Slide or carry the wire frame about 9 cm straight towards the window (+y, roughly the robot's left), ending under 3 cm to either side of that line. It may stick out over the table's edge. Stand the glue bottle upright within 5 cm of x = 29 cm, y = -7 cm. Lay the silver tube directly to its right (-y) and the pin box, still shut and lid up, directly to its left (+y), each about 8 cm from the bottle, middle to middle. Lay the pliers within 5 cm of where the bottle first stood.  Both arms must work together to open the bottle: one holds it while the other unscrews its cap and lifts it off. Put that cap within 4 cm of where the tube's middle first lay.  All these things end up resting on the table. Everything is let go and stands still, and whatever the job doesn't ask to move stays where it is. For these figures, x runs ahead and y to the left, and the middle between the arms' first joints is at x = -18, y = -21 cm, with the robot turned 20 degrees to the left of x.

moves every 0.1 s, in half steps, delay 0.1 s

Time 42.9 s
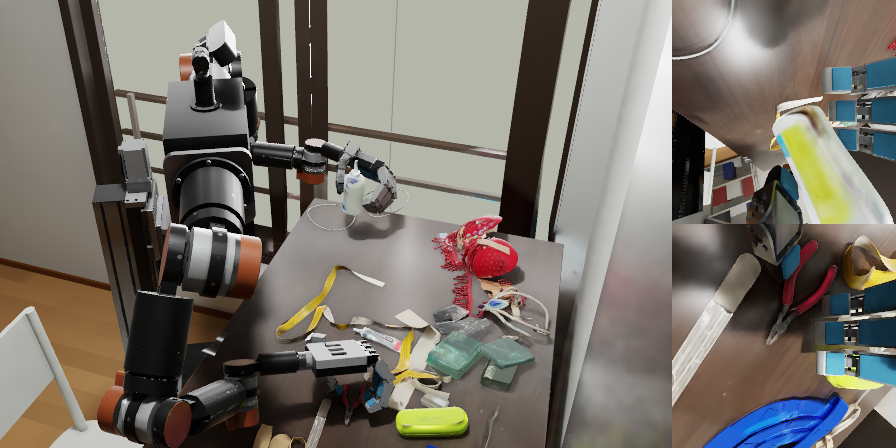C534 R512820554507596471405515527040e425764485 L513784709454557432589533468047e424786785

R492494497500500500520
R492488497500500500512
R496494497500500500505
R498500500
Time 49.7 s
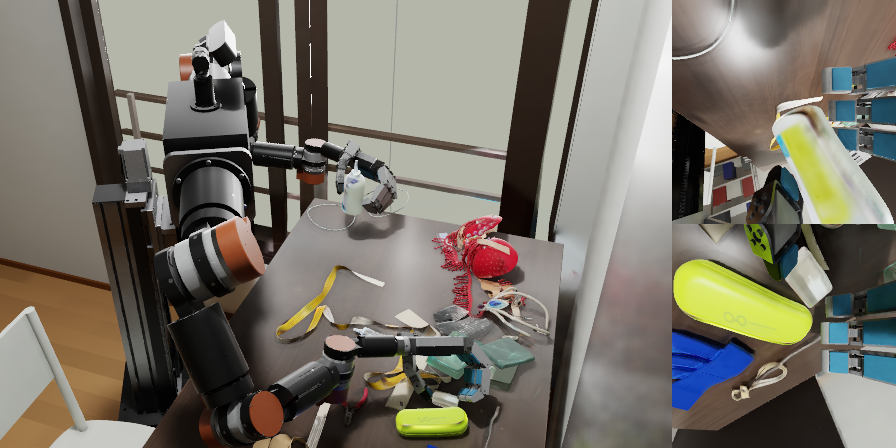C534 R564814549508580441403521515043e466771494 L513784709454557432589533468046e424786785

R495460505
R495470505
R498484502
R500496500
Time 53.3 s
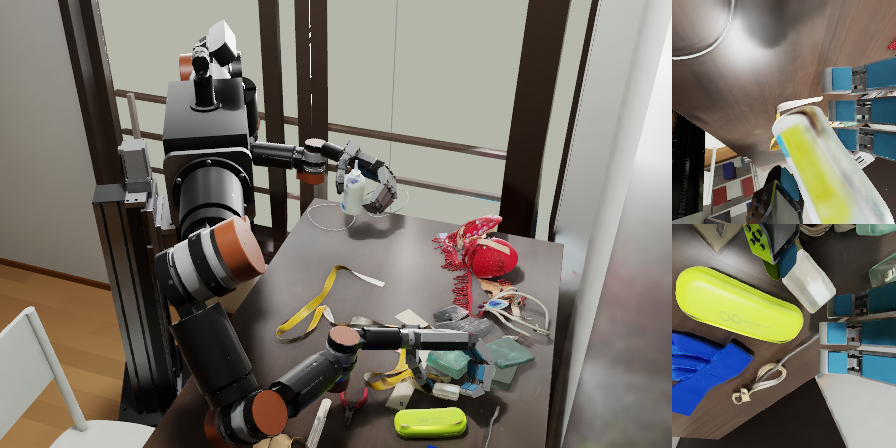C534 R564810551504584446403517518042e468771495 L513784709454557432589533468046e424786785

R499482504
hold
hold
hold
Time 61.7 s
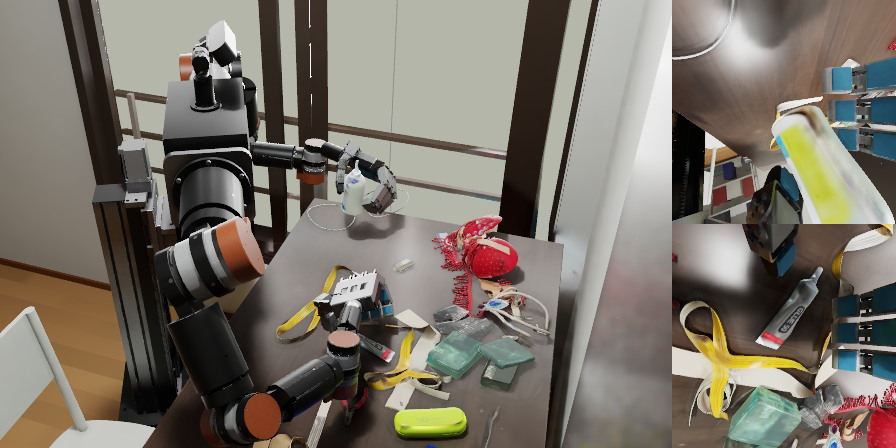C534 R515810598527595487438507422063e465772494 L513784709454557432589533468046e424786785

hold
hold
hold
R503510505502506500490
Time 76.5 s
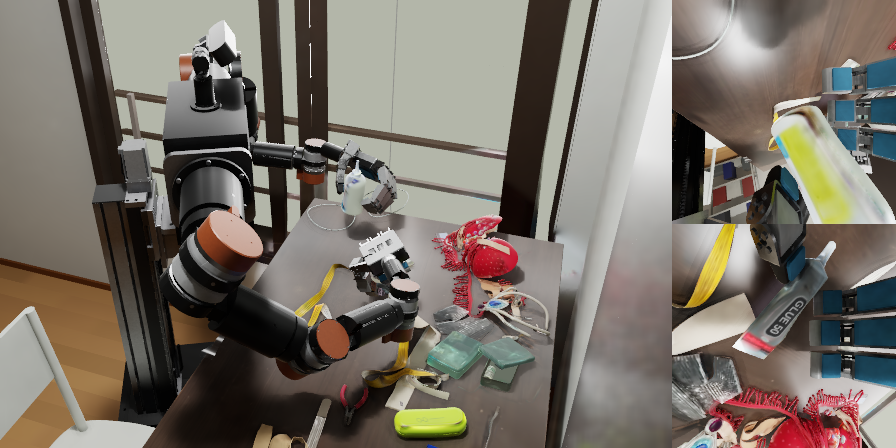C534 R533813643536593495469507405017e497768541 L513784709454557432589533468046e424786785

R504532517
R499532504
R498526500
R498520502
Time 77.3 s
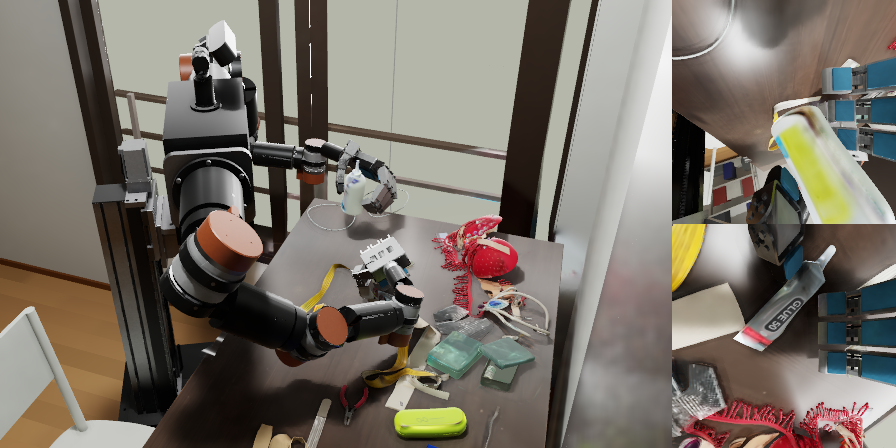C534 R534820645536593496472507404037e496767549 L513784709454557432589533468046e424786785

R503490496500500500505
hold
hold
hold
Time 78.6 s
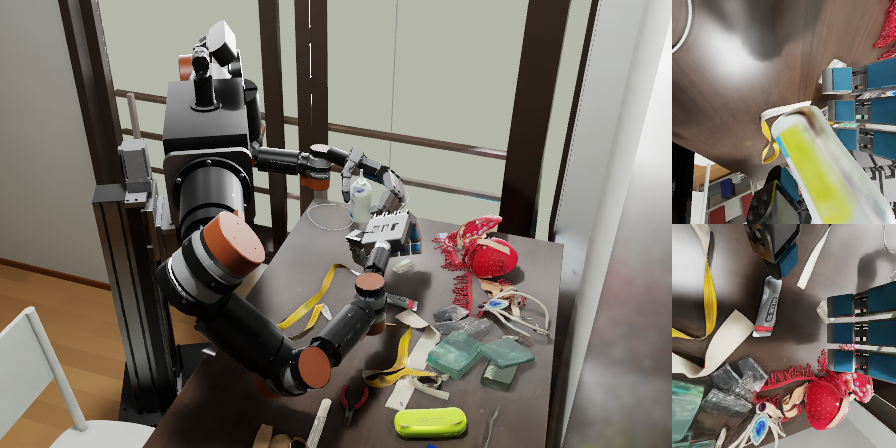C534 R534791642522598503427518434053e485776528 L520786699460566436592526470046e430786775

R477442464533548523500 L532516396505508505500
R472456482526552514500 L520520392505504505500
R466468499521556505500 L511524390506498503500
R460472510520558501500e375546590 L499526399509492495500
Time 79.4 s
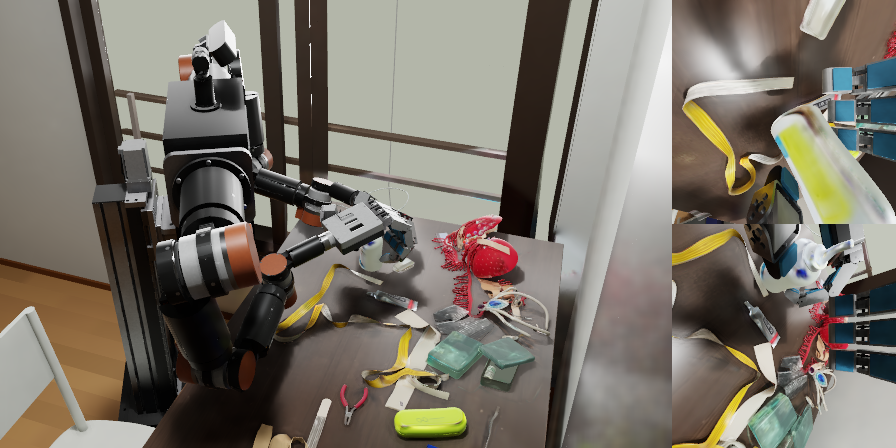C534 R523775638524595521404521515056e448789543 L525798659468577444595525479046e433785742

R495500505e508500503 L497498493
Re510500498
hold
hold
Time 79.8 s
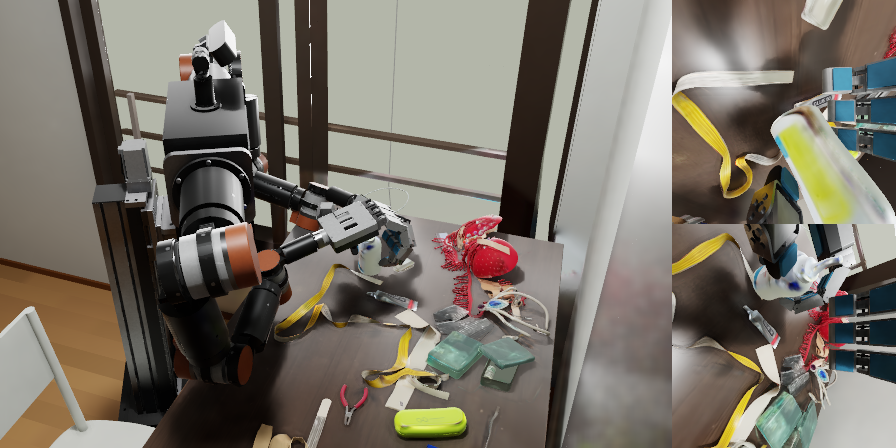C534 R522774639525594522404521519056e447788547 L524798657469577444595524480046e430784737

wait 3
R502504514498500502493
R506508527498500502493
R510512538498498500500
R513516545e542492527 Le507502517
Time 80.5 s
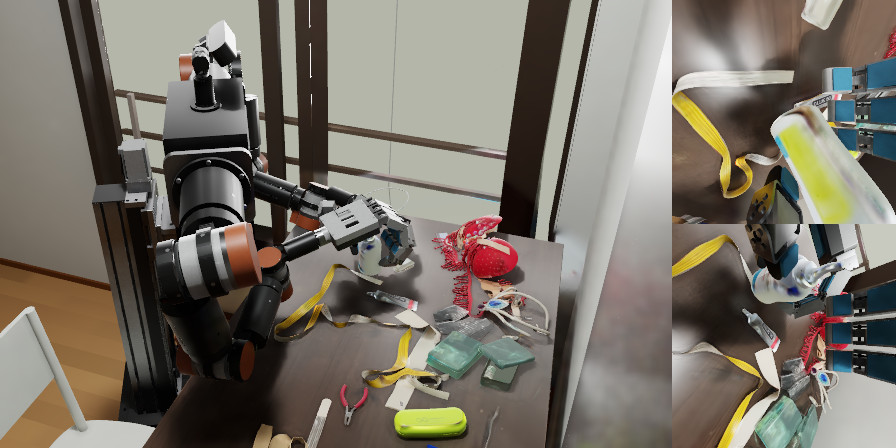C534 R523776643525595521404521519049e449788550 L524798657469577444595524480046e430784737

R511510532498500500488e544492519 Le509502522
R509504518498500500488
R505502509500500500490
R504500503500500500489
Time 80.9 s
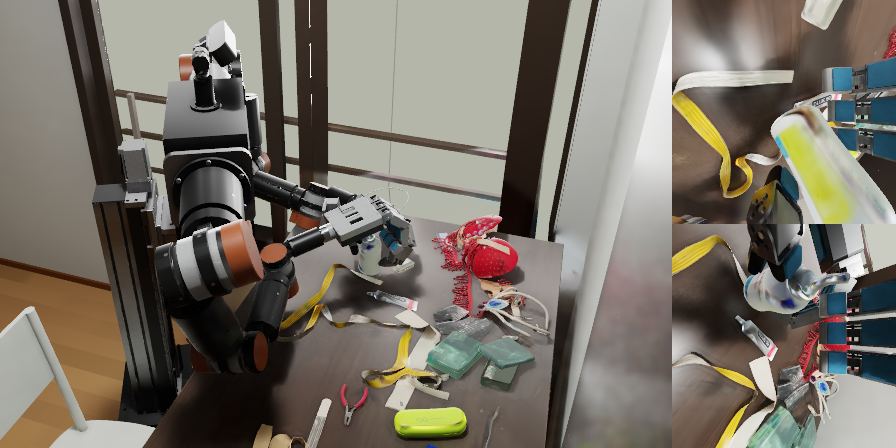C534 R525778649524595520404521518031e455787553 L524798657469577444595524480046e431784739

R502498500500500500489e519498497
R500498498500500500489e517498496
hold
hold
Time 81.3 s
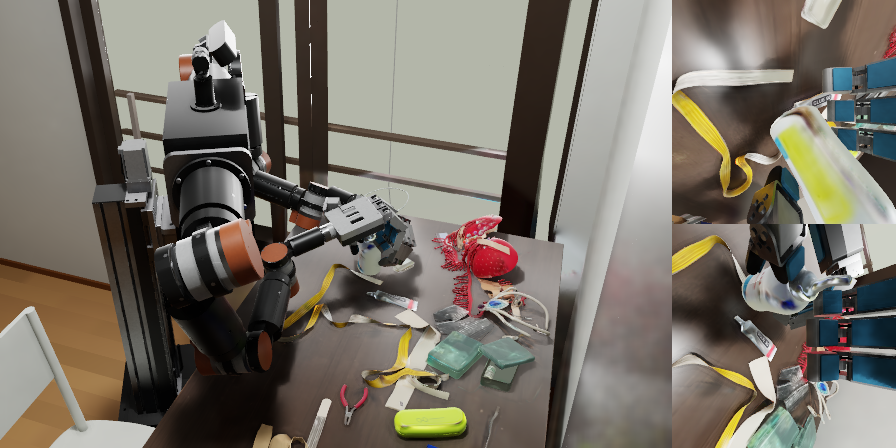C534 R526778649524595520404521518014e457786553 L524798657469576444595524480046e431784740

hold
R500500500499486496500 L500500500502502502500
R500500502499472492500 L500500500502506502500
R502500500498456488500 L502500500502512502500
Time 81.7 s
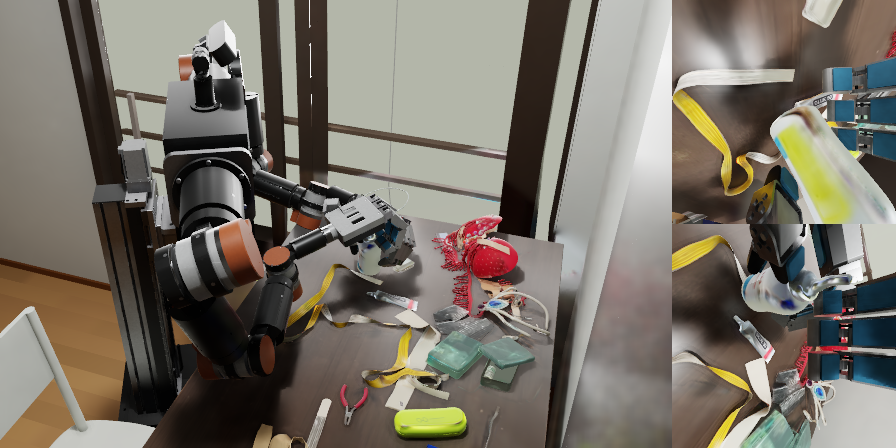C534 R525778650525594522403523510014e461786548 L524798657467576444594525479046e433784742

R502500500496442483500 L502500500501516506500
R507500495497438479500e641428384 L504500503501520504500
R509498495497444477500e647400411 L506500503501522506500
R513502492494466483500e599420450 L506500503501512504500e542482529
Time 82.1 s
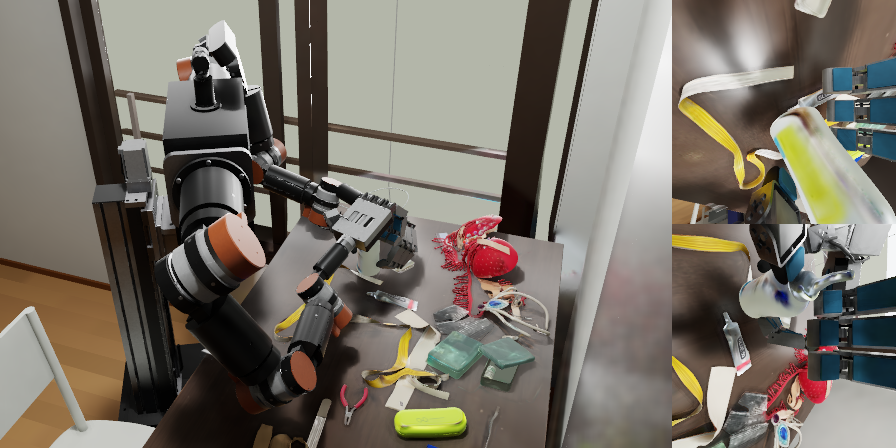C534 R524777652522591534411533469014e484776527 L524798656457575450590528466047e443782747

R513502492493460483500 L506500503502512502500e543480523
R502500498497440481500 L500500502501522508500
R509498495496434475500e604358522 L504498503501520506500
R509498495494430473500e574386556 L506498503501516504500
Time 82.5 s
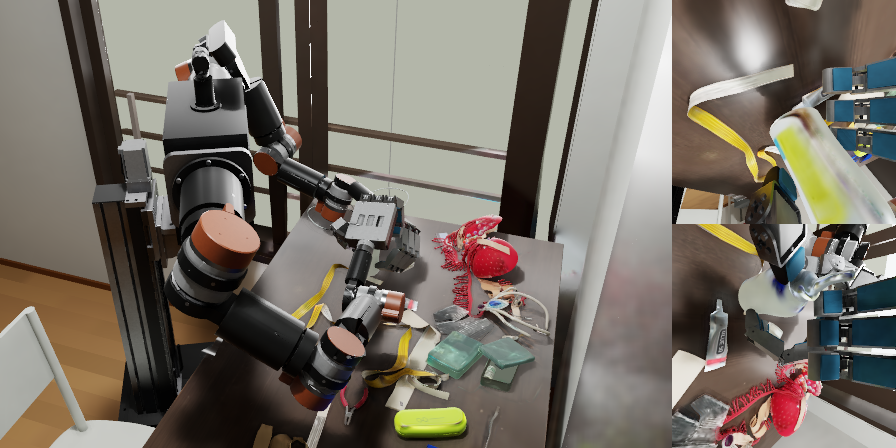C534 R524777652518589541433542439014e506754523 L524798657448574456583532455046e453776751

R509496497496438475500e540440571 L504498503501512504500
R506490499497448479500 L504498501501508504500
R502482498500466488500
R502476498501484492500
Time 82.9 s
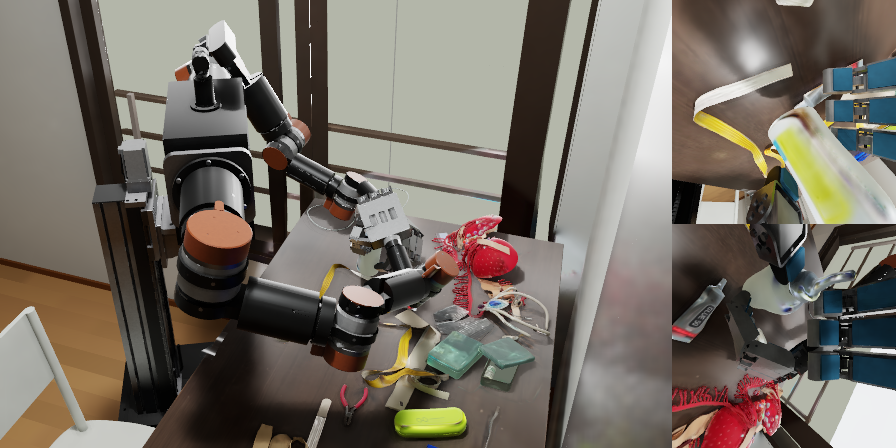C534 R524776650512588546473547416014e515741536 L524798657443573461578534448046e460771750

R499478496501492496500
R501480496
R500490498
hold
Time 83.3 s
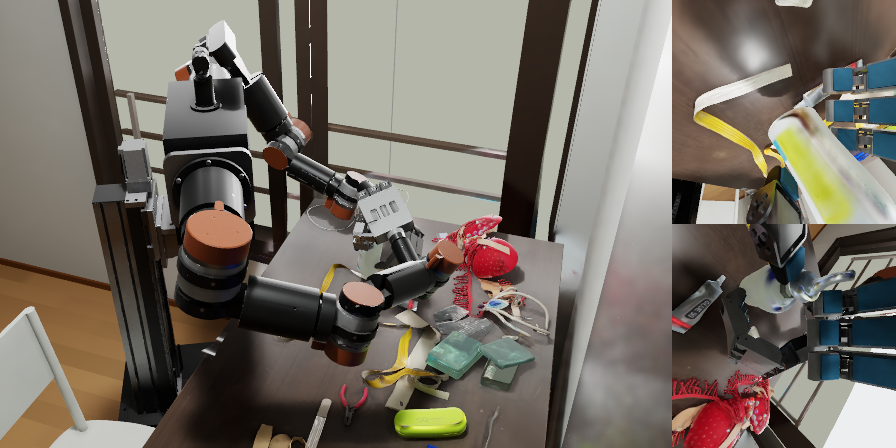C534 R524772650512588546479548415014e515741538 L525798657443572461578534448046e460771750

hold
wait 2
R497496481
R493494465
R497498451500510502500
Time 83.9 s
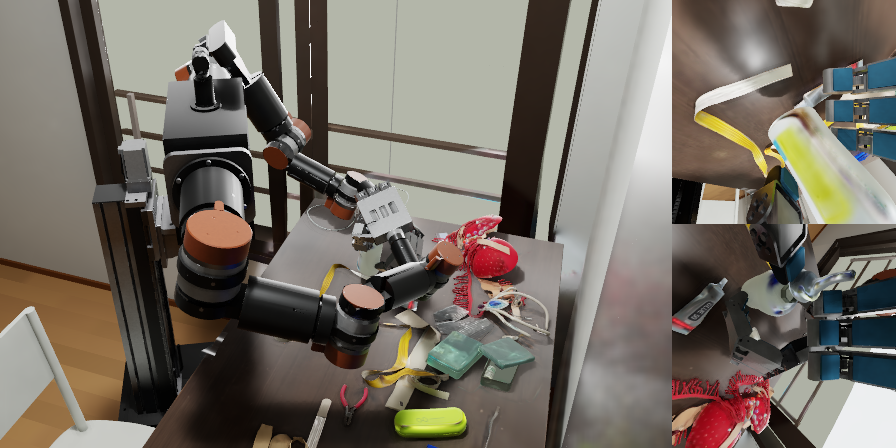C534 R523771647512588547479548415014e514741534 L525798657443572461578534448046e460771750

R499502443497518504500
R509510453497534506500
R519516468497550506500
R516520472497556510500e448542419 L506494499497492495500
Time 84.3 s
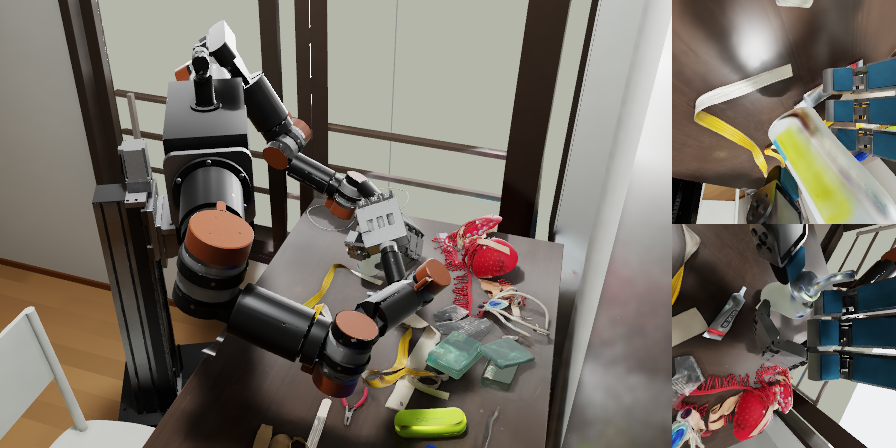C534 R525773638520589542460546421014e509744516 L525798657443572461578534448046e459772750

R518524472496558512500e434564441 L510490498495486491500
R518540464491554509500 L512486498494482489500
R516550458489550508500 L517482496492478487500
R516566448485546508500 L511484494491480491500
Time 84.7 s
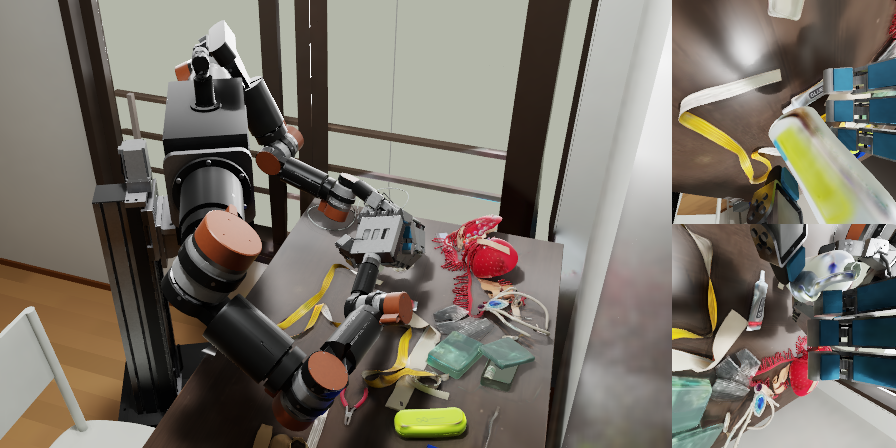C534 R531780630532592524427540444014e493759505 L528795657454575453587526457046e453776749

R518578438481542505500 L509488495491484493500
R512580437483544507500 L504494499497492495500
R505580438482546511500 Le502500510
R482576443487548518500 Le506498513
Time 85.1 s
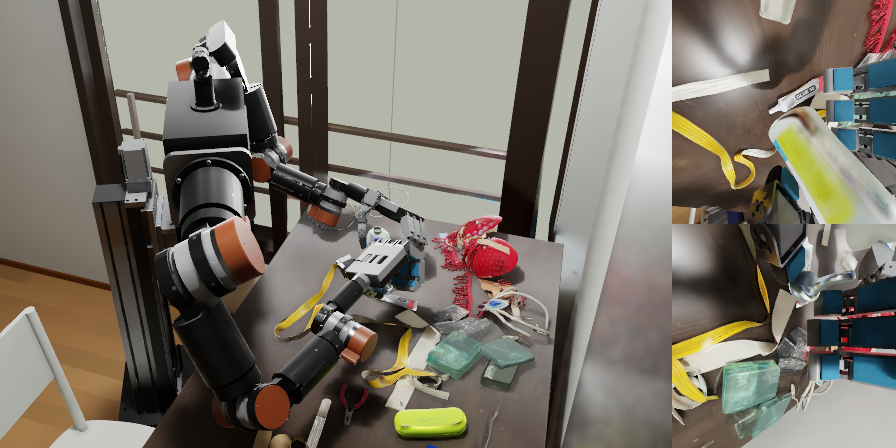C534 R536797616533594497411531468014e463780511 L530793656463575445591520464046e447779744

R466572446490550523500
R464566458495542521500
R470556473498532516500e389484605
R484550485497516508500e446488550
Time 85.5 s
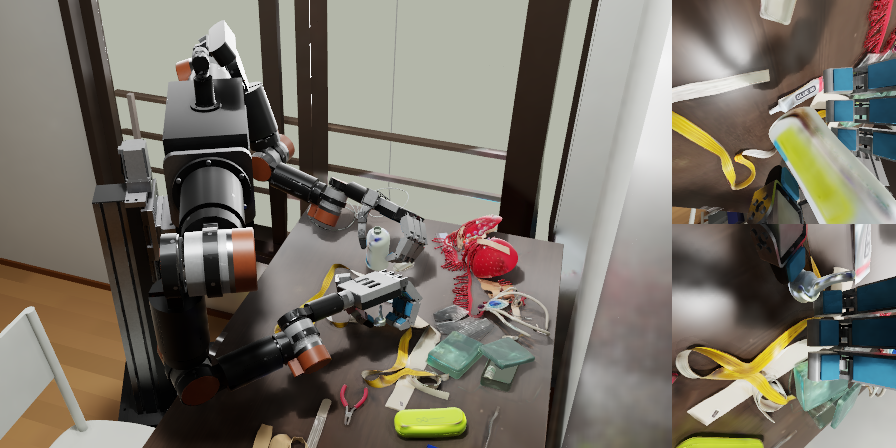C534 R531812605517596480401517497014e428789535 L529793656463575446591520464046e447779746

R490544502503506507500
R496532501
R498522500
R498510500500500500523
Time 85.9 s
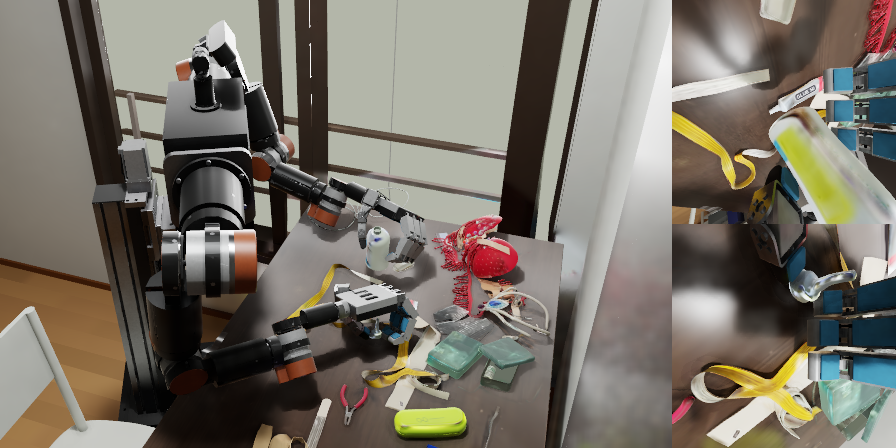C534 R529821604513597479401513503014e423787540 L529793656463575446591520464046e447779746

R496500499500500500523
R496494501500500500518
R496490501500500500511 Le506498511
R498494500500500498505 Le506498511
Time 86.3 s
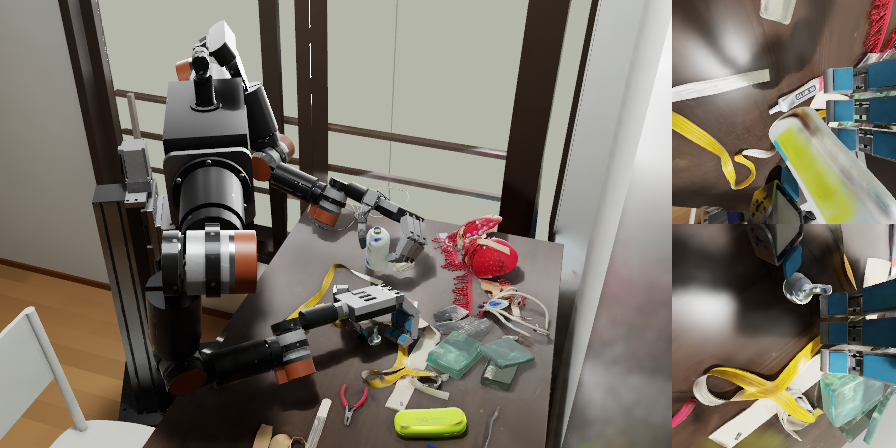C534 R528820604513597479401513503039e422787539 L530793656463575446591520464046e447779746

hold
hold
hold
hold
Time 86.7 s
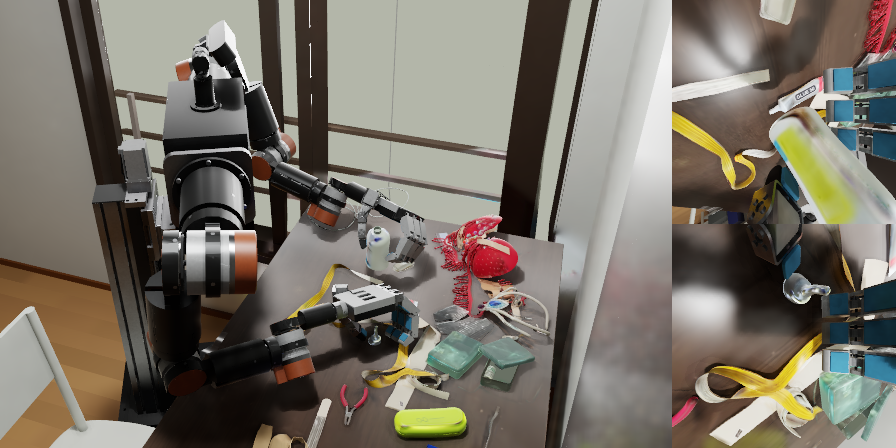C534 R528820604513597479401514503041e422787539 L529793656463575446591520464046e448779747

hold
hold
hold
R500486500500500500507
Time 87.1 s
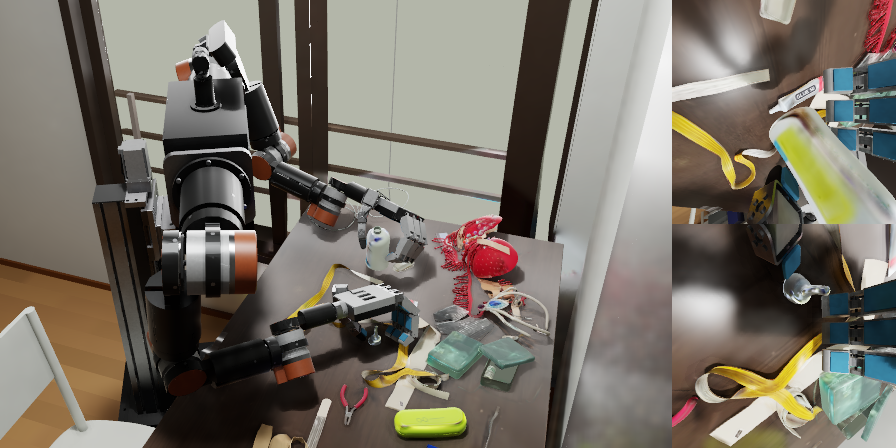C534 R528820604513597479401514503041e422787540 L529793656463575446591520464046e448779747

R498474500500500500507
R498454502
R497438504
R505430521508496501500
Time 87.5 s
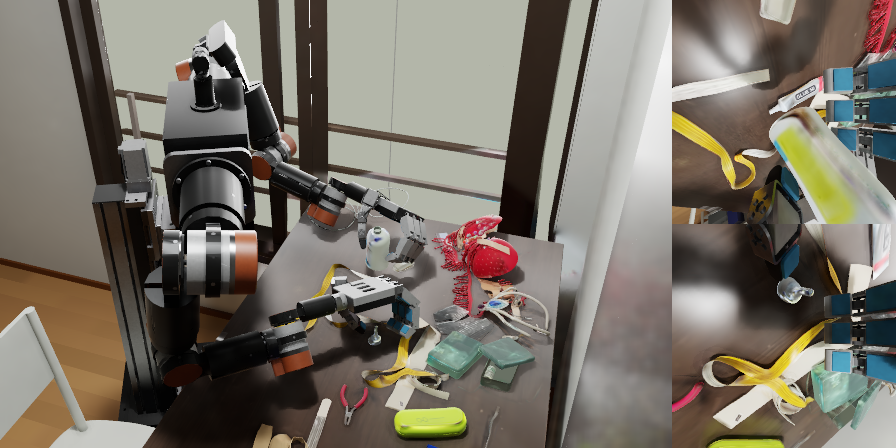C534 R527812604513597478401514502046e420786545 L529793656463575446591520464046e448779747

R513428536512492500500
R524428556515486496500
R529432573519482497500
R527430577522480501495
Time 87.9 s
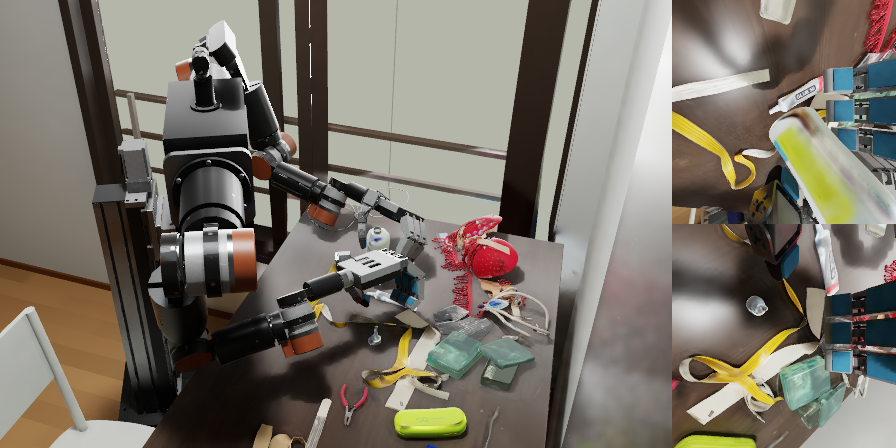C534 R530797614515598490401515495047e426786555 L529793656463575446591520464046e448779747

R523426576522476503495
R515422573521476505500
R505422574525478510500
R497424572523480506500
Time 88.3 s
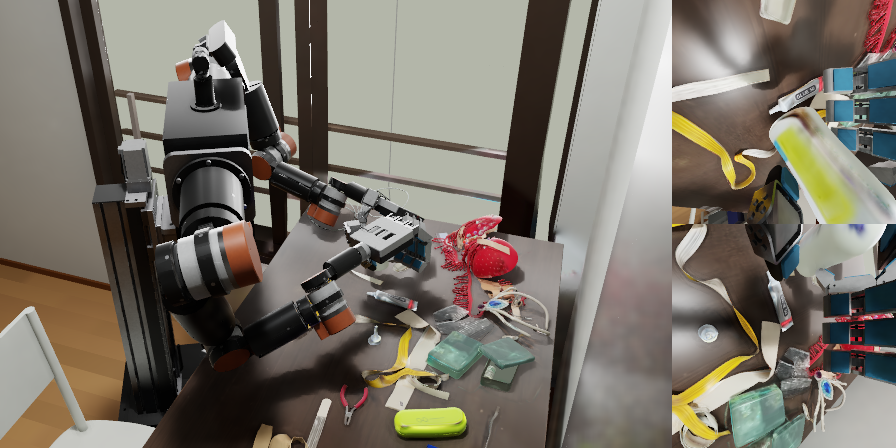C534 R533781632509599511403511480043e445788558 L529793656463575446591520464046e448779747

R489428571520482503500e562492501
R488446555516488502500e547494495
R492462539510492500500
R495482519504496499500
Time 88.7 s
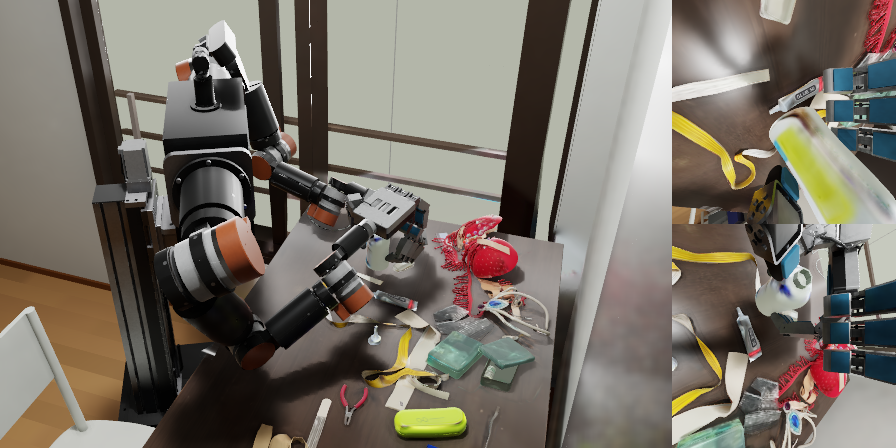C534 R531767645504597526405512470043e457787558 L529793656463575446591520464046e448779747

R499494504e505500493
hold
hold
hold
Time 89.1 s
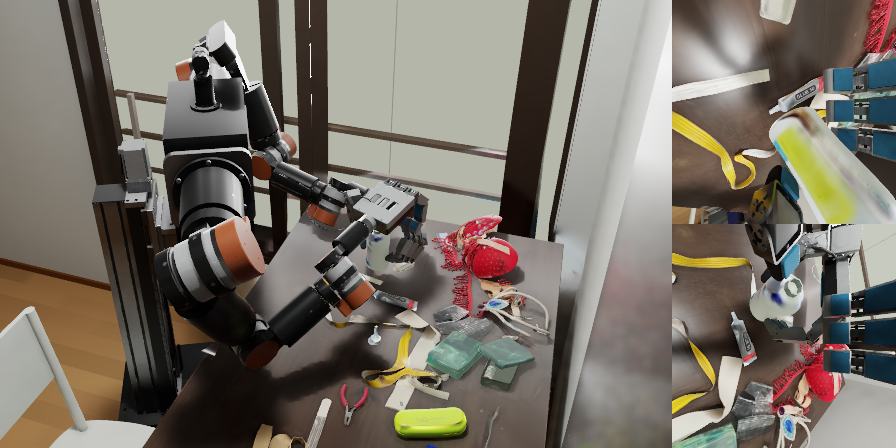C534 R531766647504596527406513469043e458787558 L529793656463575446591520464046e448779747

hold
R499510506
R498518512500504500500
R495526517498506500500
R494532523498504500500e498502486
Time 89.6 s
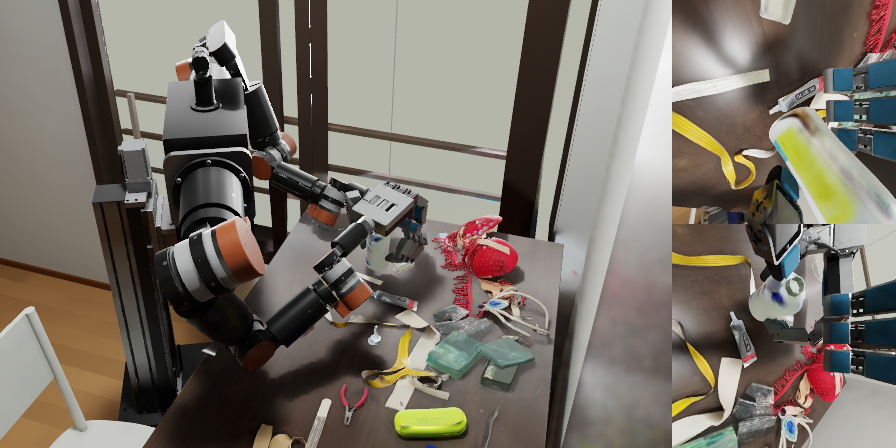C534 R531768649505596526405513471044e457787558 L529793656463575446591520464046e448779747

R497526518498502500490e509502479
R501518508496502497490
R501506504498502500491
R502500502500500500490
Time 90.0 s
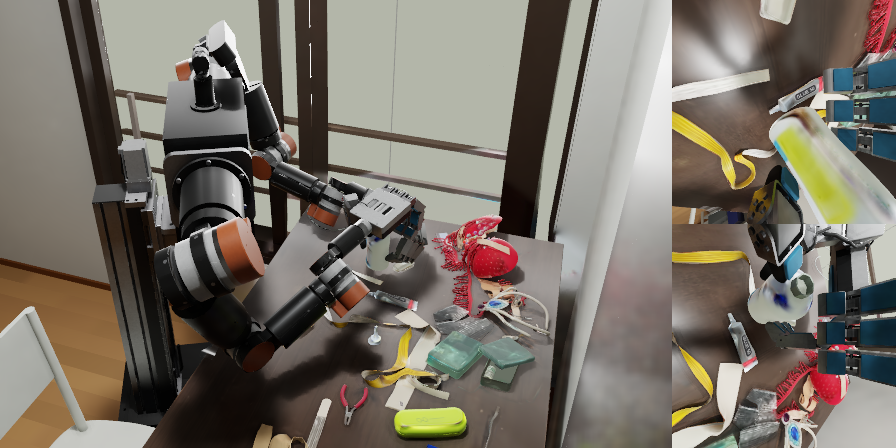C534 R530773652506597525405513473026e456787557 L529793656463575446591520464046e448779747

R500498500502500500491e509500491
R500502500500500500490
hold
hold
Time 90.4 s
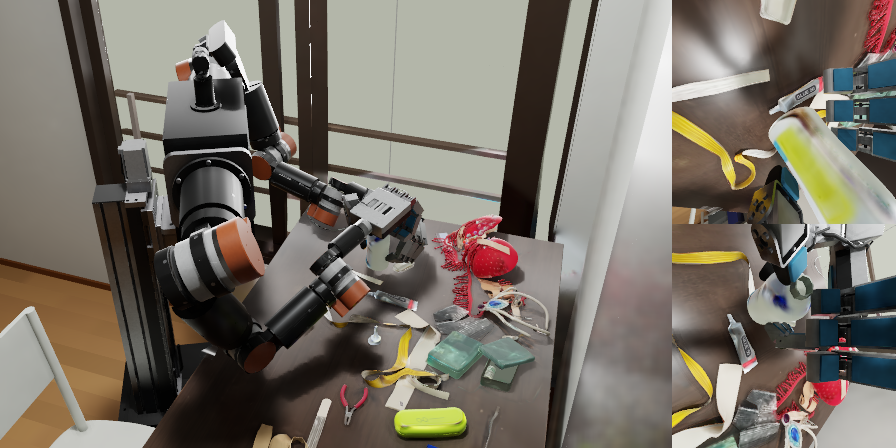C534 R531773652506597525405513473011e457787556 L529793656463575446591520464046e448779747

hold
hold
hold
hold
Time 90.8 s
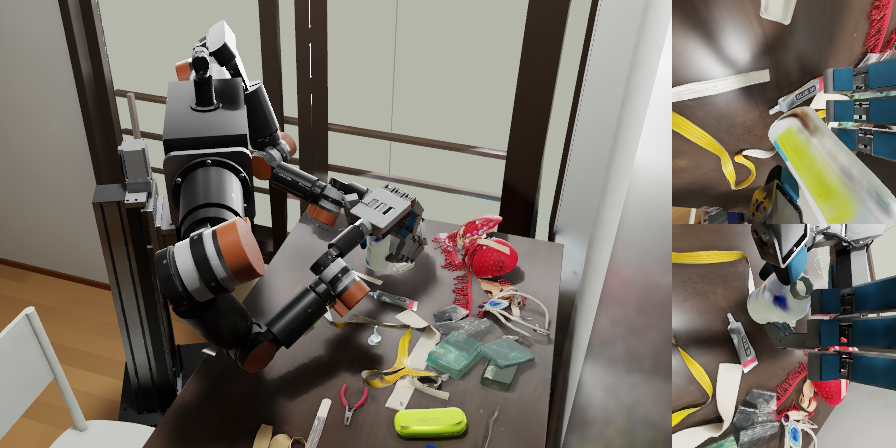C534 R531773652506597525405513473012e457787556 L529793656463575446591520464046e448779747

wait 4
L500500500500500500510
L500500500500500500510
hold
hold
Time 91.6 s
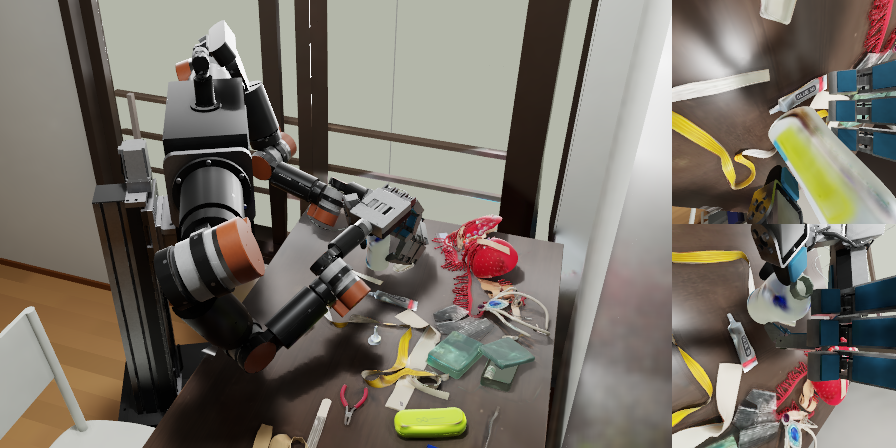C534 R531773652506597525405513473012e457787556 L529793656463575446591520464052e448779747

hold
hold
L498500500500500500521
L496500501500500500521
L502498516500500500526
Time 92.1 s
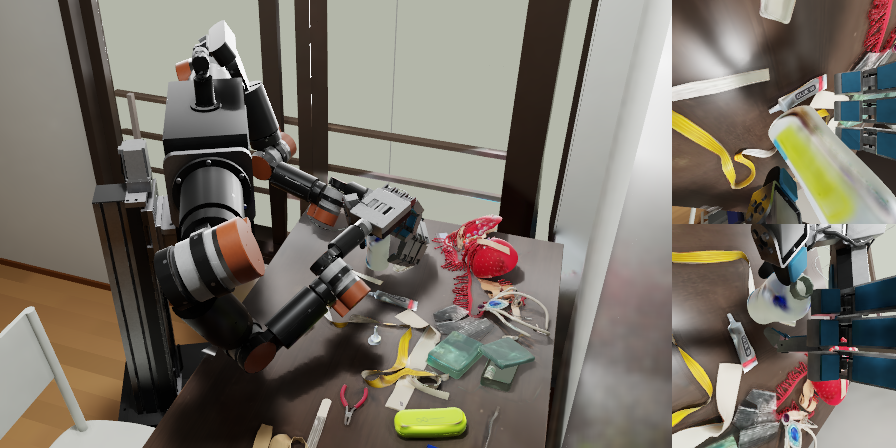C534 R531773652506597525405513473012e457787556 L529793656463575446591520464067e448779748

L505494531500500500519
L518490553500500500508
L531488574
L529490563
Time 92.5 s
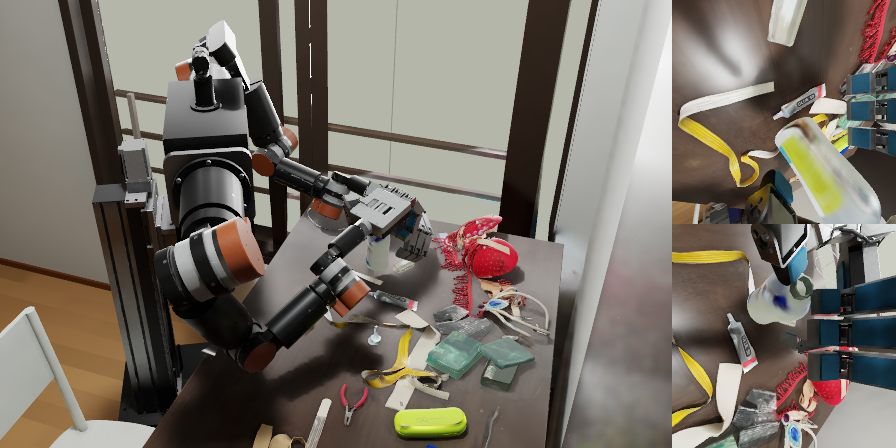C534 R531773652506597525405513473012e457787556 L532791665462574445591520464088e450779754

L523492548
L510494526
L503500507
hold
